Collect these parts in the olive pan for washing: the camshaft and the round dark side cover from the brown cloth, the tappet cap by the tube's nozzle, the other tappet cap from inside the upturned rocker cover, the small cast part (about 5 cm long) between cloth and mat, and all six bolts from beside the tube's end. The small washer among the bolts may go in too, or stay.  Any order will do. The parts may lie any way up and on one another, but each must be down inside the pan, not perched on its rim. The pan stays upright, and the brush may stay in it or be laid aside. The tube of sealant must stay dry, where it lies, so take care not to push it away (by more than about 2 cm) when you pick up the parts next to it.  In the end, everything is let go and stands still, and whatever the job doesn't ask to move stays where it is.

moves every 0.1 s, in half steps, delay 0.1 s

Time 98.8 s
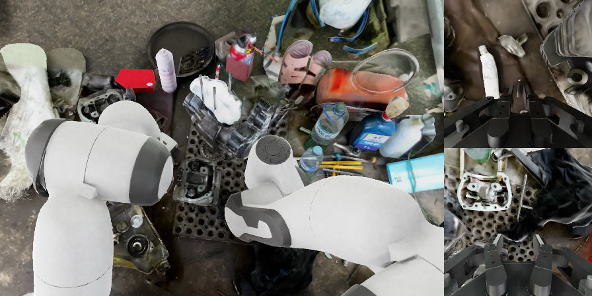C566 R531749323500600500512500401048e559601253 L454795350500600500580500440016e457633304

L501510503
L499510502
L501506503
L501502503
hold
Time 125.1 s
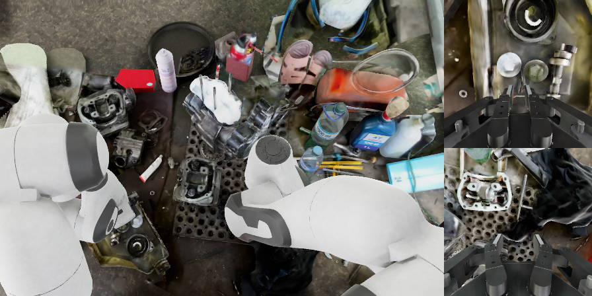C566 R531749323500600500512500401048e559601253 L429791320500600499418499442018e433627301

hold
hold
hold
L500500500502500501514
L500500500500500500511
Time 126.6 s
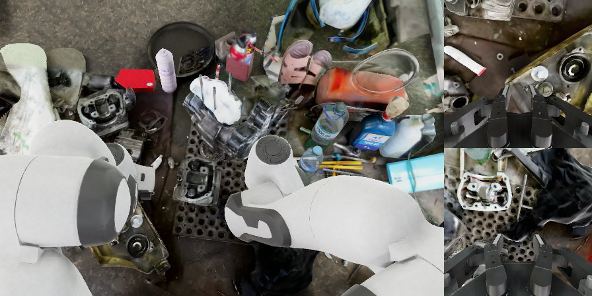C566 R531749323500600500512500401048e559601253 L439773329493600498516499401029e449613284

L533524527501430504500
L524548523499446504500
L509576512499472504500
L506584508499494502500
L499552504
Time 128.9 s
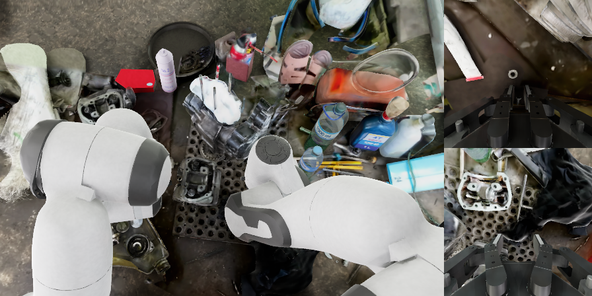C566 R531749323500600500512500401048e559601253 L443796333491600495553500415017e457632303

L495500496
L499500496
hold
hold
hold
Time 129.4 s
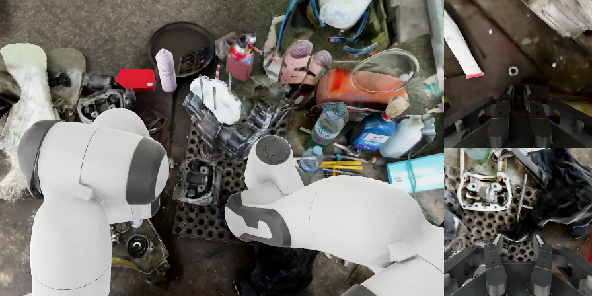C566 R531749323500600500512500401048e559601253 L443796332492600495553500415017e456632303

hold
L502500501498500499483
L502500501498500499483
L499500502500500500487
L496502499500500500495
L508500503
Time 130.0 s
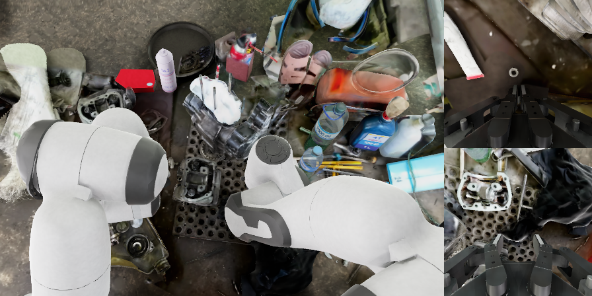C566 R531749323500600500512500401048e559601253 L443796332492600495553500415004e456630302

L519498511
L526476516
L524456515
L511464506
L501486498
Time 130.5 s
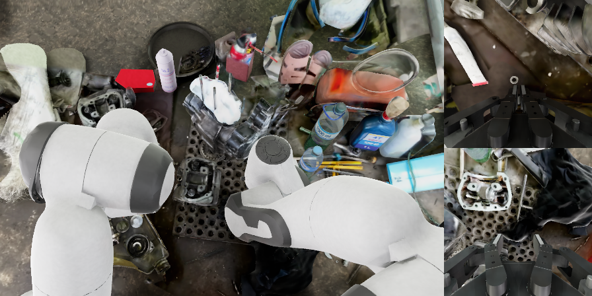C566 R531749323500600500512500401048e559601253 L448790335493600495553500415004e459628300

L495506496
hold
L502496505
hold
hold
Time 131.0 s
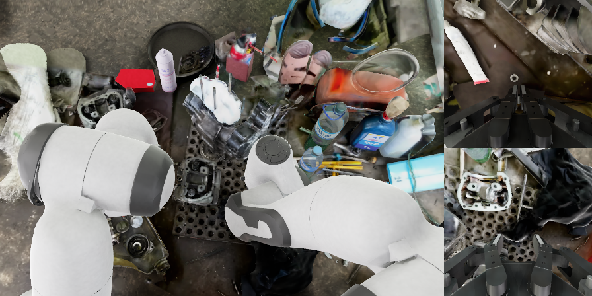C566 R531749323500600500512500401048e559601253 L447791335492600495553500415004e459626298

hold
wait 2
L500470500
L502442501
L499420496
L495424490
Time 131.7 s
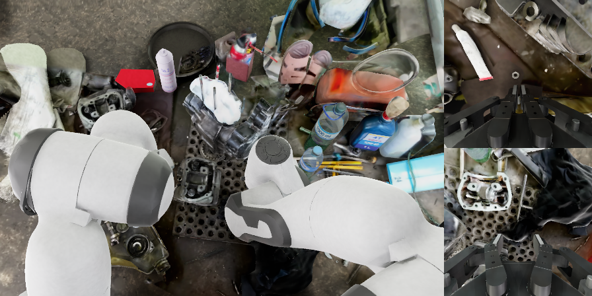C566 R531749323500600500512500401048e559601253 L448781335493600495553499415004e458621292

L476450479500532500496
L466470471499564497496
L449490459500578494496
L445498457501582492496
L451508459501584492496
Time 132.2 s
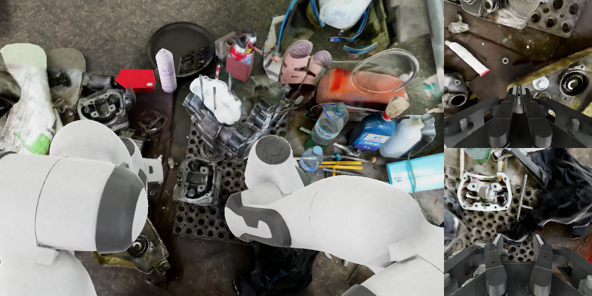C566 R531749323500600500512500401048e559601253 L439773327494600497501497400004e449613284

L458516462500586494496
L471536473501584492496
L476552479501584492496
L484564490502558494496
L491564497501532496496
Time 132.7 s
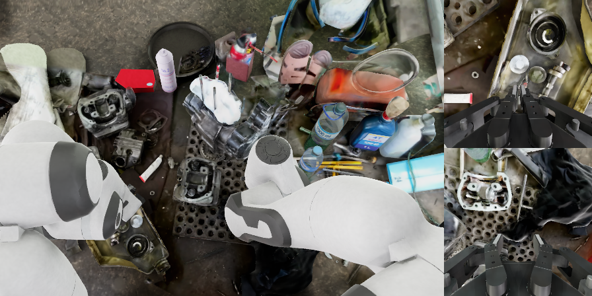C566 R531749323500600500512500401048e559601253 L430783319499600499434499425004e436617290

L501548503501514498496
L501532503
L499512504
L501504503
hold
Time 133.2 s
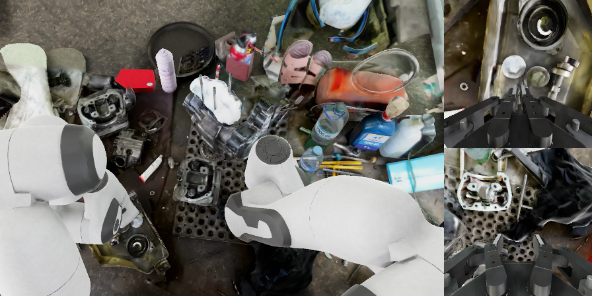C566 R531749323500600500512500401048e559601253 L430790319500600499429500429004e433625299

hold
hold
hold
L502502501500500500519
L503502499500500500519
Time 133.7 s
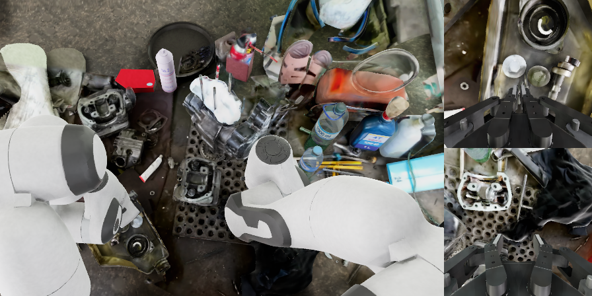C566 R531749323500600500512500401048e559601253 L430790320500600500429500429005e434623297

L506464508500502500519
L511426517502506501515
L532404547500518500505
L549416571498530499500
L563460597496532499500
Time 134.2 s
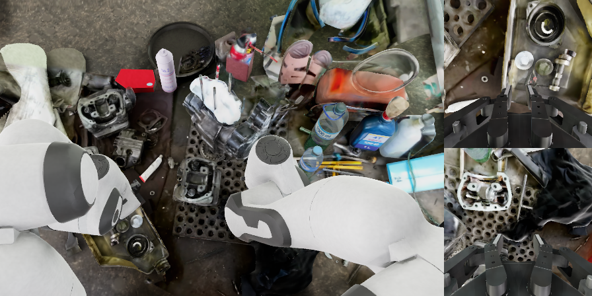C566 R531749323500600500512500401048e559601253 L437774329500600501421501439024e436615288

L565488604498532499500
L566522600498532499500
L565540599497532501500
L560554600497532501500
L560556600500530500500
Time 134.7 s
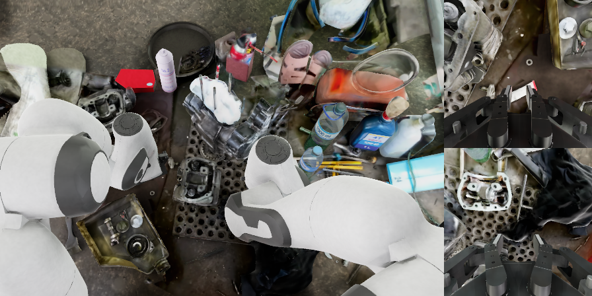C566 R531749323500600500512500401048e559601253 L454779355500600500406500465024e439622295

L550550586500526500500
L543544575498524499500
L524522540497514501500
L505506515
L494494494
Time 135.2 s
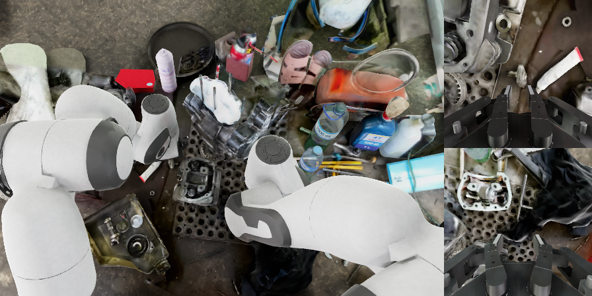C566 R531749323500600500512500401048e559601253 L463788370500600500402500481024e441634307

L497494497
hold
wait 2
L499520497
L499542497
L498546499
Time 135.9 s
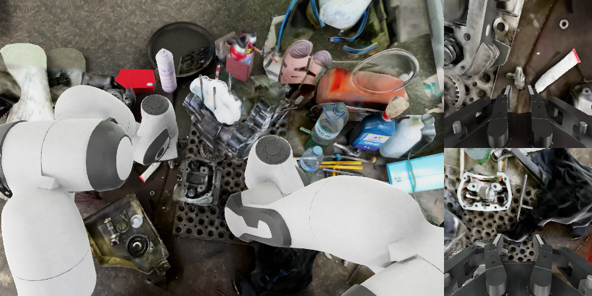C566 R531749323500600500512500401048e559601253 L462791369500600499402500481024e442635307

L501534504
L500512506
L499510504
L497510501
L499506502
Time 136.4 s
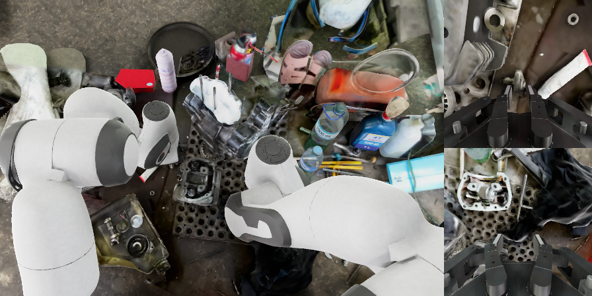C566 R531749323500600500512500401048e559601253 L462796369500600499402500481024e442640310

hold
hold
hold
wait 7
L500500500500500500476
L500498500500500500476
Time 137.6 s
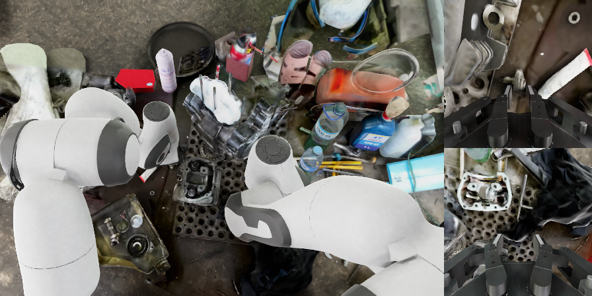C566 R531749323500600500512500401048e559601253 L462796369500600500402500481020e442639310

L500498500500500500480
L500498500500500500481
L494466492500498500481
L491434484498496499481
L484398456494492500490
L480390436490488499490
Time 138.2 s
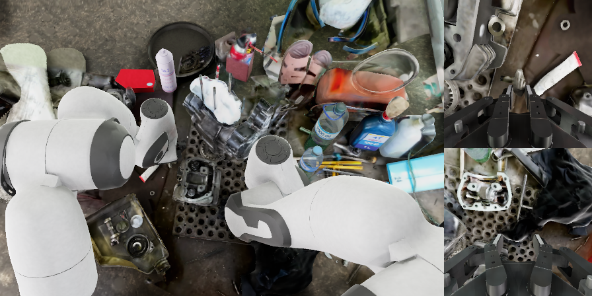C566 R531749323500600500512500401048e559601253 L461785366499600498403499477019e441631303

L476408411490488499490
L472424399490488499490
L469458385492488499490
L466476380492488499490
L466494375492490497490
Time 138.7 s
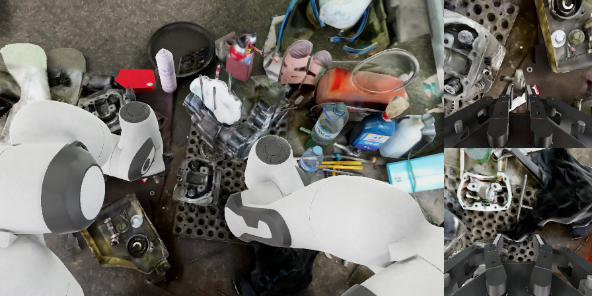C566 R531749323500600500512500401048e559601253 L453769340499599490406496466019e438613285

L467498378492490497490
L466506382494488500490
L467516382494488500490
L469548396494488500490
L470572406494488500490
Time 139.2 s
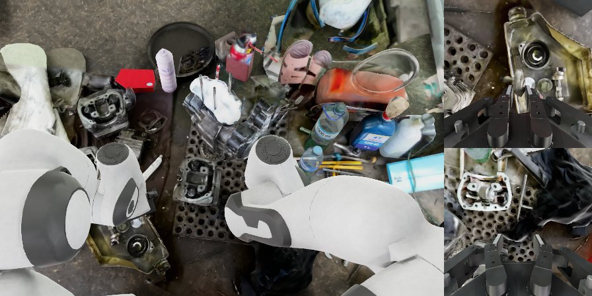C566 R531749323500600500512500401048e559601253 L444772310501598483410494456019e437610279

L479582433494490500490
L490572452496494499490
L495544479
L497528490
L498512499
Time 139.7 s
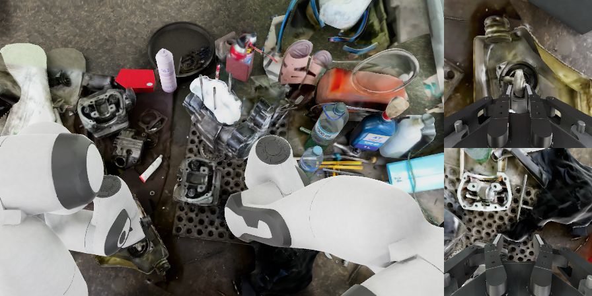C566 R531749323500600500512500401048e559601253 L441788298503598479412493452019e435620294

hold
hold
hold
hold
L501498498500500500514
L501498498500500500514
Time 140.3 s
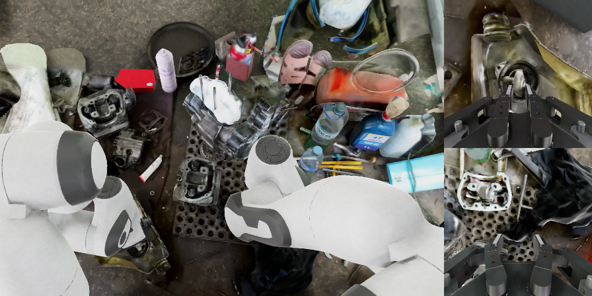C566 R531749323500600500512500401048e559601253 L441789298503598479413493452019e435619293

L497468508500500500514
L496436518500500500506
L480418546
L465426568
L458446587
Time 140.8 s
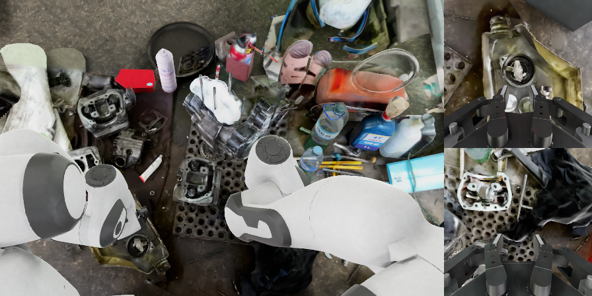C566 R531749323500600500512500401048e559601253 L436774307502598481413492452033e433610280

L462452588
L469458574
L472462562
L485482531
L497496508
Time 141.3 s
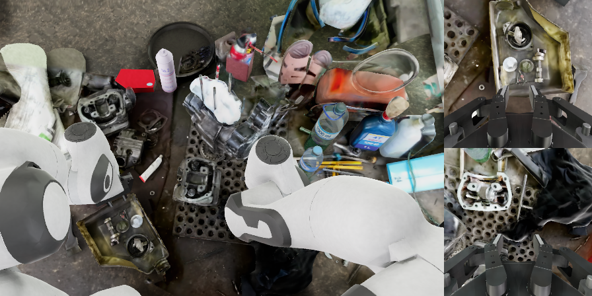C566 R531749323500600500512500401048e559601253 L428764325502598480413492452033e431607274

L506504494
L504502499
hold
hold
hold
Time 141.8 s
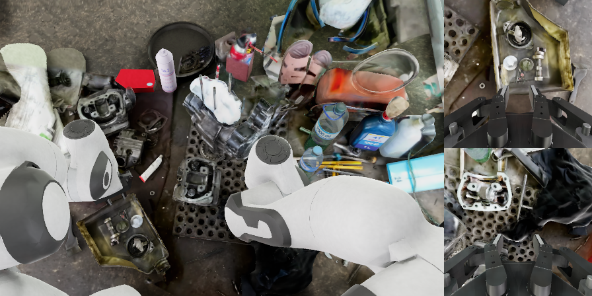C566 R531749323500600500512500401048e559601253 L429765324503598480413492452033e431607274

hold
hold
hold
hold
hold
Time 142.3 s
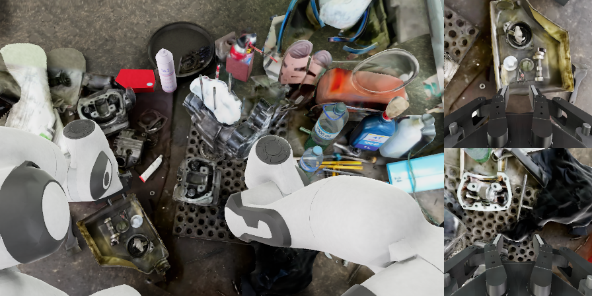C566 R531749323500600500512500401048e559601253 L429765324503598479413493452033e431607274

hold
hold
hold
hold
hold
